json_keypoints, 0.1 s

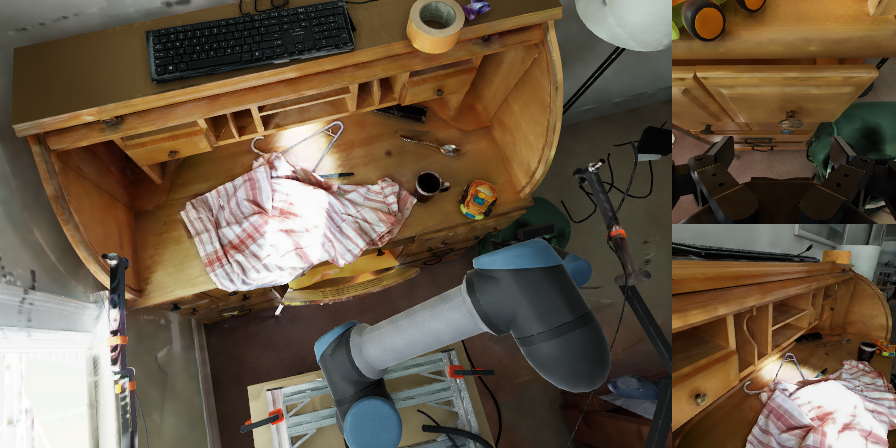R 344 -574 130, 56 -1 -83, -2 -100 0, 85. Camera 153 36 1260, 32 -9 -94, -26 -96 0
{"arm": {"points": [276.5, -572.7, 229.5, 344.8, -521.6, 130.0, 342.5, -626.5, 130.0]}}

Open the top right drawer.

{"arm": {"points": [275.5, -576.1, 224.4, 343.6, -524.3, 125.3, 342.1, -629.2, 124.8]}}
